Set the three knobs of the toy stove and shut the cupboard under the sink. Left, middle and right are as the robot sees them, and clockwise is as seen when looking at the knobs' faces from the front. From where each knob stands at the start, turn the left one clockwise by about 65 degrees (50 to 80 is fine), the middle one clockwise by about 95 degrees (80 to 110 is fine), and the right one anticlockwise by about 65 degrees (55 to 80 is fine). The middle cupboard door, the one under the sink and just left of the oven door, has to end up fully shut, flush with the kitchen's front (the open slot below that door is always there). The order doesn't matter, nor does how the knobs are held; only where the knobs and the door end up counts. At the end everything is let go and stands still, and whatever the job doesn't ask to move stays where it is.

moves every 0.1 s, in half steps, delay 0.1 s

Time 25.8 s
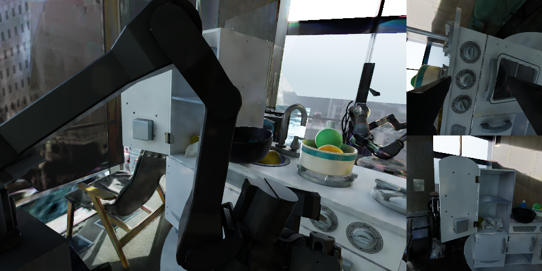C514 R557568338586525545490594468085

hold
hold
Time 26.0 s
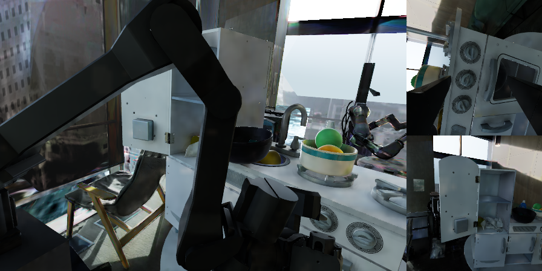C514 R557568338586525545490594468085

hold
hold
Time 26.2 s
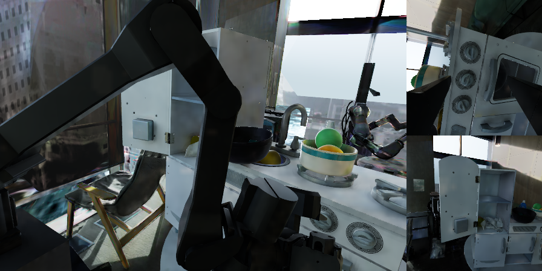C514 R557568338586525545490594468085

hold
hold
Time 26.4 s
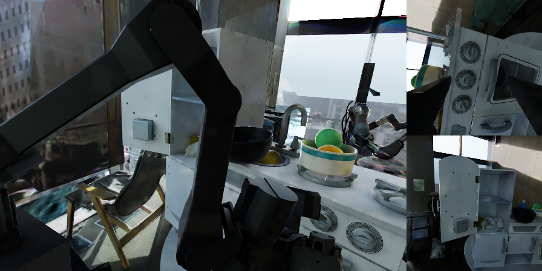C514 R557568338586525545490594468085

hold
hold
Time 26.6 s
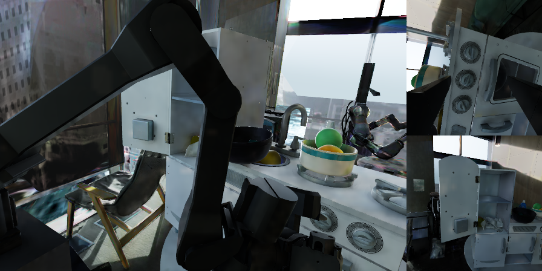C514 R557568338586525545490594468085

done
